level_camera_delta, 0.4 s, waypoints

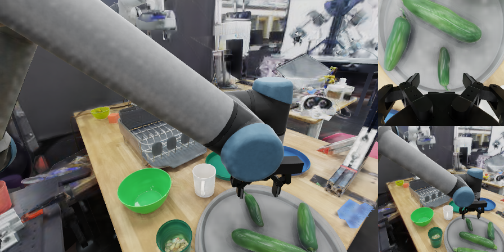R 166 380 361, 0 100 0, -100 0 -2, 85. Camera 448, -2 42 90, 100 5 0

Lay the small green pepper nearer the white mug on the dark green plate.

R499502499500500501497
